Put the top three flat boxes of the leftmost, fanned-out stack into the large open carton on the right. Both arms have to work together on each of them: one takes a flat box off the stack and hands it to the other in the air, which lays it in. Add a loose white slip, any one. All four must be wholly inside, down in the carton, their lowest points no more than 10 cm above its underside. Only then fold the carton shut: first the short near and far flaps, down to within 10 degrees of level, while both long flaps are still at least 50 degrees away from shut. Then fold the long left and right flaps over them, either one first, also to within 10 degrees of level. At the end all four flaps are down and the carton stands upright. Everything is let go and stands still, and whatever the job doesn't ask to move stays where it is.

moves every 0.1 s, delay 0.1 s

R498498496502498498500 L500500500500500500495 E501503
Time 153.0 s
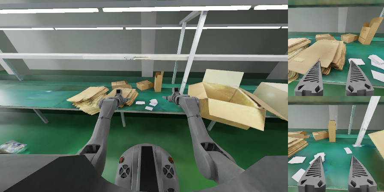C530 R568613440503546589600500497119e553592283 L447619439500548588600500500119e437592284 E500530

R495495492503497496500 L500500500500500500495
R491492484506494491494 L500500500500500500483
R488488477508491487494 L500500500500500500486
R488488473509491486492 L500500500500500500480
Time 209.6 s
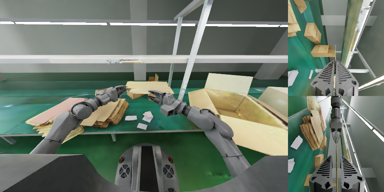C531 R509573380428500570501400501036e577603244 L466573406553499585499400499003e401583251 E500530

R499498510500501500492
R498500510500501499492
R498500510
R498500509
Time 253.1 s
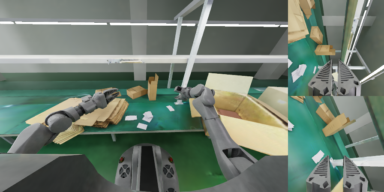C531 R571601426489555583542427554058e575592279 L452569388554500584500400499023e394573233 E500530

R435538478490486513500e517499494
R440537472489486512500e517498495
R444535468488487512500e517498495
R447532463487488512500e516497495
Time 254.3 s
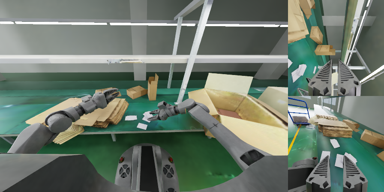C531 R509630382427560533532487594058e591590272 L452569388554500584500400499023e394573233 E500530

R490510475490498505500e508497497
R494508481493498504500e506498498
R496505487495499503500e505498498
R498503492497500501500e503499499
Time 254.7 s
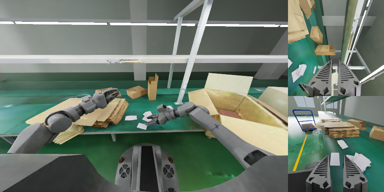C531 R504632373422558525530499595058e594589271 L452569388554500584500400499023e394573233 E500530

R501503497e502499499
R501503498
R501502498
R501502498
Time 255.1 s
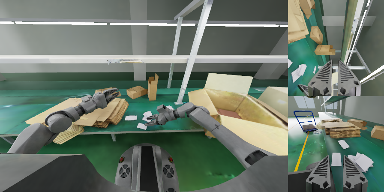C531 R504632373422558525530499595058e594589271 L452569388554500584500400499023e394573233 E500530

R501502498
R501502499
hold
hold
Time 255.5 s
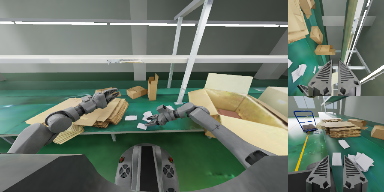C531 R505632372423558524530500595058e594589271 L452569388554500584500400499023e394573233 E500530

hold
R499503500
R498505501
R497505502
R497501503
R497500504
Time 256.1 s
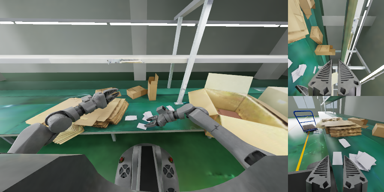C531 R504635372423559524530502595058e594590270 L452569388554500584500400499023e394573233 E500530

R496501505
R496502505
R497500505
R497500505
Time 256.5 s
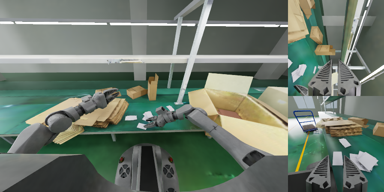C531 R503637372423559524530502595058e593590271 L452569388554500584500400499023e394573233 E500530

R497501505
R496502505
R497500505
R497500505
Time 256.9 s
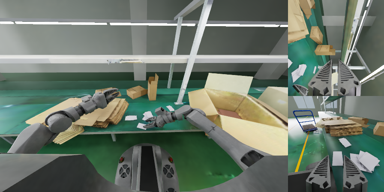C531 R502638372423559524530502595058e592590271 L452569388554500584500400499023e394573233 E500530

R496501505501500501500
R496502505
R497500504
R497499504
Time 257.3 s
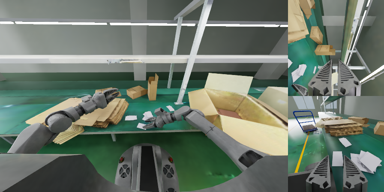C531 R501640373422558524531502595058e591591271 L452569388554500584500400499023e394573233 E500530

R496501505
R496502505
R497500505
R497500505
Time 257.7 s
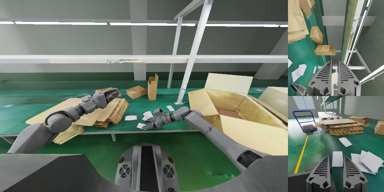C531 R500641373422558523531502595058e590591271 L452569388554500584500400499023e394573233 E500530

R496501505
R496501505
R497500504
R497500505
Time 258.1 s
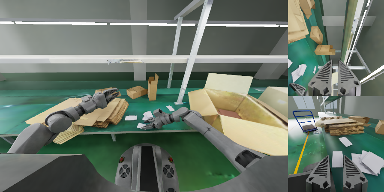C531 R499643373422558524531502595058e589591272 L452569388554500584500400499023e394573233 E500530

R496501505
R496502505502501500500
R497500504
R496501502
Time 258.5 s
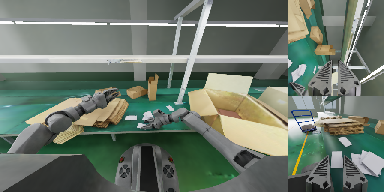C531 R498644374423558525532502595058e588592272 L452569388554500584500400499023e394573233 E500530

R496502503
R496503503
R497500504
R497500504
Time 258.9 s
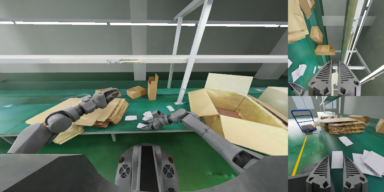C531 R497646374422558525532502595058e587592272 L452569388554500584500400499023e394573233 E500530

R496501505
R495502505
R497500505
R500500500500500500500
